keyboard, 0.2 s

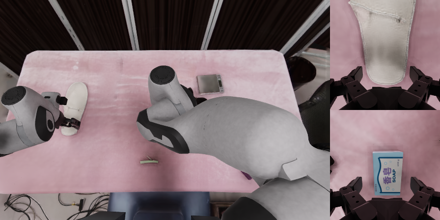R -4 782 281, 0 100 0, -62 0 -79, 85. L -430 826 238, 1 100 0, 100 -1 -4, 85. Camera 854, 0 93 36, 100 0 0

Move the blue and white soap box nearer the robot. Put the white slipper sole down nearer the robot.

R> f18 L> f6
